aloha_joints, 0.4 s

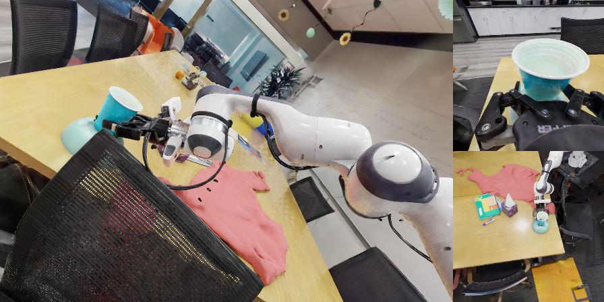R joints -1 69 26 -67 85 156 48, 814 311 105, 52 74 -43, 82 -58 -1, 88. Camera 178 600 453, 62 -73 -28, -43 -62 66
[-0.013, 1.211, 0.458, -1.176, 1.490, 2.727, 0.845, 1.00]

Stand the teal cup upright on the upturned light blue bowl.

[-0.138, 1.114, 0.495, -1.371, 1.550, 2.696, 0.711, 1.00]
